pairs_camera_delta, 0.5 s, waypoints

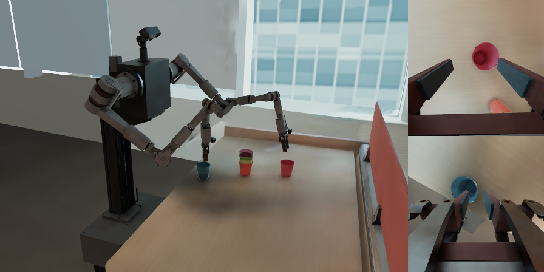R 6 115 1922, -2 88 47, 16 47 -87, 27. L 466 80 2032, 21 97 11, -36 18 -91, 77. Base. Head 0 56. Camera 911, 0 -94 -34

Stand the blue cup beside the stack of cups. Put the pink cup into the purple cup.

R: position x=-1 y=+31 z=+14 rotation rx=+0.0 ry=+0.7 rz=-0.4 grip=+1 | L: position x=+10 y=+31 z=+12 rotation rx=-0.1 ry=-0.2 rz=-0.2 grip=-50 | base forward=+0 left=+0 turn_left=+0.0 | head pan=+0.0 tilt=-0.1
